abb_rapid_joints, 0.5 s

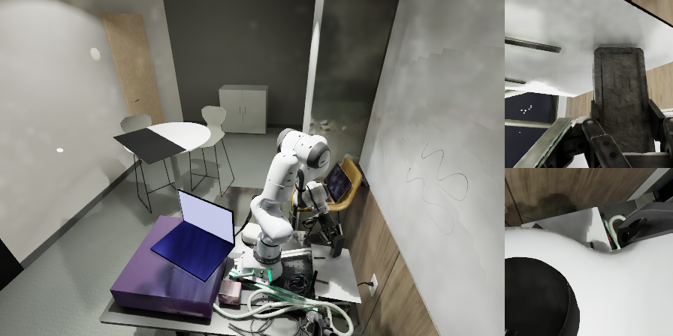R joints 32 12 18 -149 -63 115 157, 341 140 123, 42 -68 -60, 83 55 -4, 47. Camera 26 -770 1091, -11 85 -51, 99 13 0
MoveAbsJ [31.6,12.3,17.7,-149.0,-63.0,115.3,157.0], vmax, fine, tool0;
g_MoveTo 46.8;

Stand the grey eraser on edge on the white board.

MoveAbsJ [31.6,12.3,17.6,-149.0,-63.0,115.7,157.0], vmax, fine, tool0;
g_MoveTo 13.4;
